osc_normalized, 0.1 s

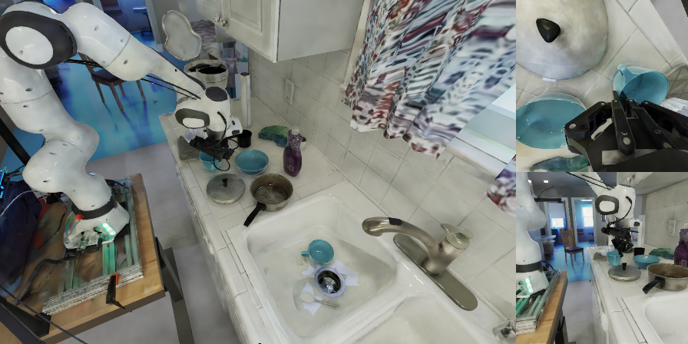R 470 51 64, 1 26 -97, -64 75 19, 4. Camera 276 -752 739, 31 66 -68, 91 -42 0

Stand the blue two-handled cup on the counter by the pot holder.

[0.000, 0.000, 0.000, 0.000, 0.000, 0.000, 1.00]
